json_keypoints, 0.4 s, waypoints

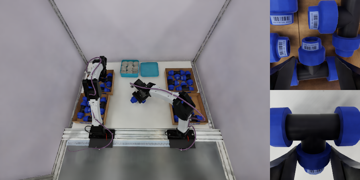R 265 -10 76, 25 26 -93, 70 -72 -2, 55. L 493 348 69, 11 43 -90, 99 3 14, 68. Camera -159 -4 981, 49 5 -87, 1 -100 -5
{"right": {"points": [234.7, -42.2, 187.4, 238.8, 16.4, 76.3, 290.8, -37.2, 75.0]}, "left": {"points": [479.4, 296.4, 176.8, 536.3, 349.7, 75.4, 448.7, 346.8, 63.4]}}

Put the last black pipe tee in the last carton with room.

{"right": {"points": [217.3, -99.9, 219.6, 249.8, -69.0, 107.0, 261.4, -100.7, 106.8]}, "left": {"points": [475.0, 298.6, 221.5, 533.8, 352.9, 120.0, 438.8, 350.0, 108.6]}}
